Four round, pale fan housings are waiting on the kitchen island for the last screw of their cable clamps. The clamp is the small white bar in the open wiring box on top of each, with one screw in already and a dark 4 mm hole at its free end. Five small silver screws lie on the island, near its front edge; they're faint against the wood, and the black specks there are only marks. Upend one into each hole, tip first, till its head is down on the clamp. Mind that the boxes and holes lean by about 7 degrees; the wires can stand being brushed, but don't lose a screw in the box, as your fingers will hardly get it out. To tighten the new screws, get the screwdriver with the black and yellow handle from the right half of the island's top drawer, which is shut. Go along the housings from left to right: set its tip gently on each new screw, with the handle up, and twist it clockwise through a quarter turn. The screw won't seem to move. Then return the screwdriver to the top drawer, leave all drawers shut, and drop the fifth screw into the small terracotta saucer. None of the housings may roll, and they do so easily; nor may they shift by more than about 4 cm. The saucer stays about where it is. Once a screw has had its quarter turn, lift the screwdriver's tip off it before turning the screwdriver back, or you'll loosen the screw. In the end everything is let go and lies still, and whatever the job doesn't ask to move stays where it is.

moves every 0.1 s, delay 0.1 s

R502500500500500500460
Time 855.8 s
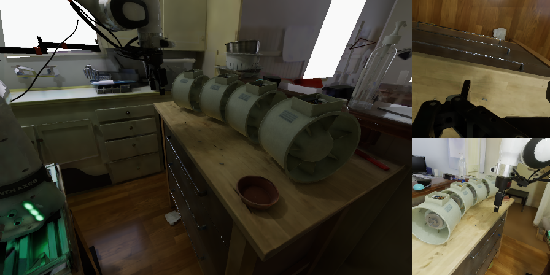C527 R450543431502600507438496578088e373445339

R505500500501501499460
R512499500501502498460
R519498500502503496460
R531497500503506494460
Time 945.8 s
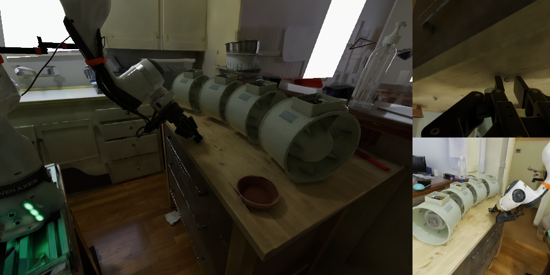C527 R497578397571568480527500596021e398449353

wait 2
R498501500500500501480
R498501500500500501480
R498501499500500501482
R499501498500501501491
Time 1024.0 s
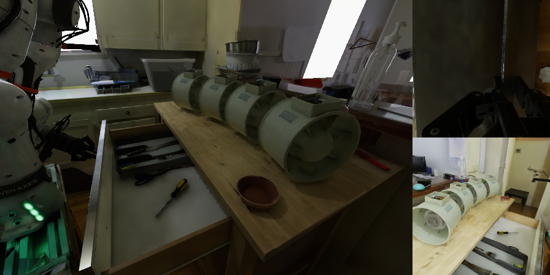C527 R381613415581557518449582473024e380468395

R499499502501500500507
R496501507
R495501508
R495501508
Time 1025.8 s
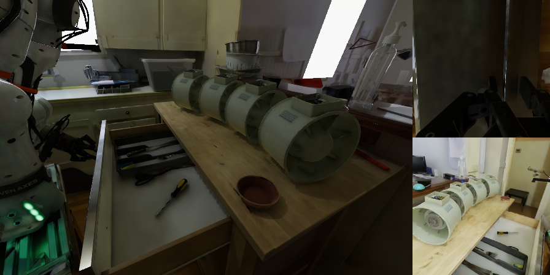C527 R381612415581556517449582475034e380468395

R499499499
R498498499
R496496499
R494493499
R490488498
R487483497
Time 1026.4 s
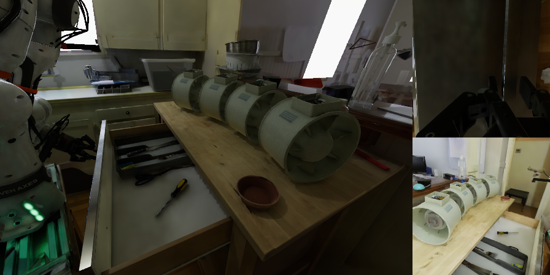C527 R380612415581556518449582474034e379467395

R484472496
R484463496
R487452498500504501508
R491446500500506502508
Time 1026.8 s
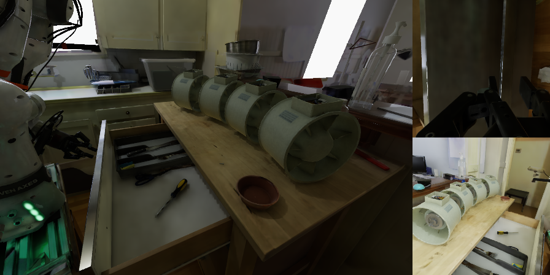C527 R375607414580557517448581473034e377463390

R501443502499511504507
R509443504498514505500
R518448504497517507500
R524453504497519508500
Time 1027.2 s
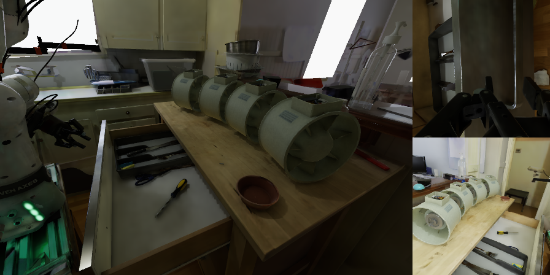C527 R371594414578563506440577477042e373453372

R531458502497519509500
R535462499497519510500
R542467495497519511500
R546470492497519512500
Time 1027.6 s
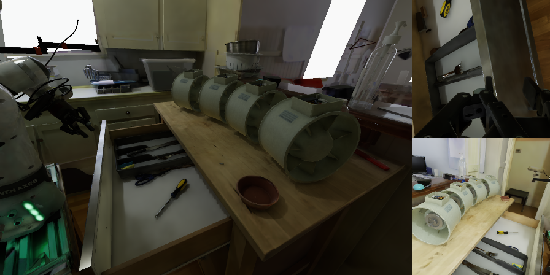C527 R378583416569571487428568486042e364447351

R535480492498513509500
R534486488498512510500
R535490484498512511500
R533493484498511511500
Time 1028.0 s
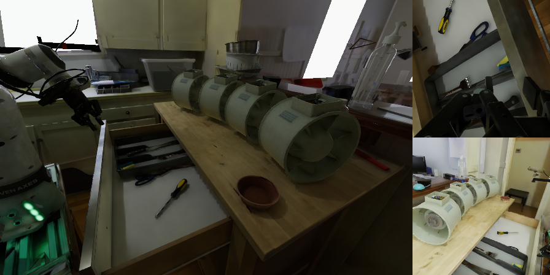C527 R389576415558578476419559495042e359447340

R537493483499511512500
R540495482500510513500
R538496481500510512500
R540498480501509512500
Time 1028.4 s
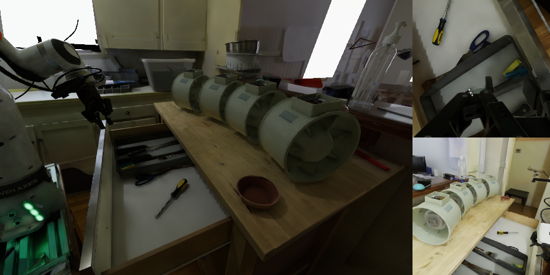C527 R400573412546584471413549503042e359447335

R540499479502509513500
R538501479503508513500
R539502478505508513500
R540504477506508513500
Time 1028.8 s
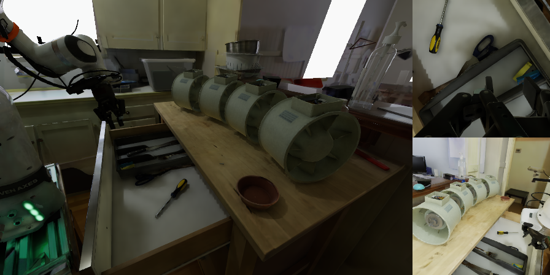C527 R413572409533590471408537511042e360446333

R536505478506507512500
R536507477508507513500
R536509477509507513500
R531509479509506512500
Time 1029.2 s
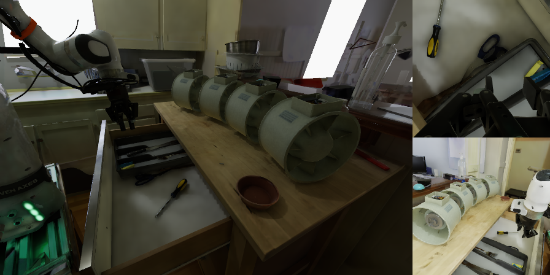C527 R426573404520595478405524519042e363446331

R532511478511507512500
R533513478513507513500
R525512481510506510500
R524515481511507511500
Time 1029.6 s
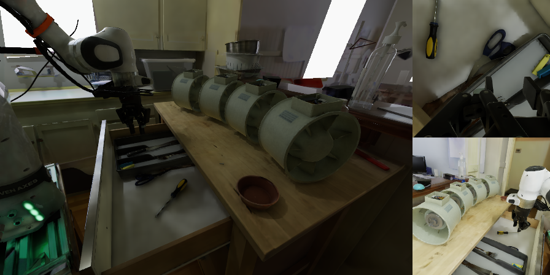C527 R437575399508599490404511526042e366446329

R521517483511507510500
R517517486510506509500
R515517485510506509500
R512517487509506509500
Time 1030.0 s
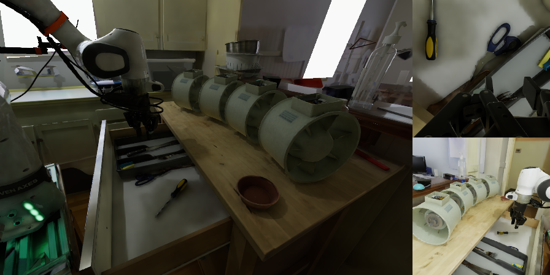C527 R444577395500600503405499531042e370446329

R510516488509506508500
R508515490507505507500
R505514493506504506500
R502513495505504506500
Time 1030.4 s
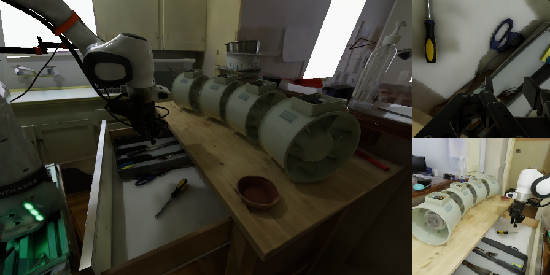C527 R448580392495599514407490535042e374445329

R501513496505504506500
R501512496505504506500
R501512497505504505500
R501511497504503505500
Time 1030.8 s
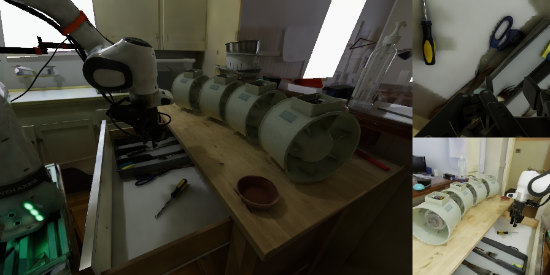C527 R450582391492598520408485537042e376445329

R499509498502503504500
R498508499501502503500
R498506501500501503500
R497506501
